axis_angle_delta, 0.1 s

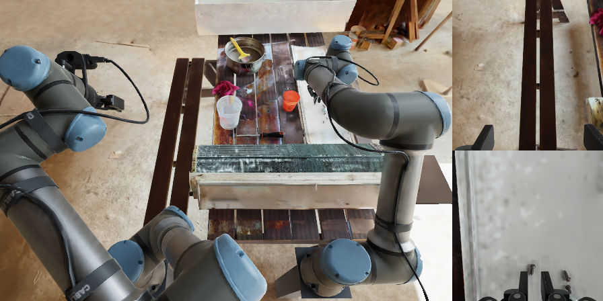R 745 -417 43, 0 0 -100, -3 -100 0, 16. L 378 364 416, 48 -1 -88, -1 -100 0, 87. Camera -122 24 997, 52 0 -85, -1 -100 0

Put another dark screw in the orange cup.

right position: 0.4 0.1 -1.1; rotation: 0.00 -0.01 -1.00 2.8; gripper: 1.5
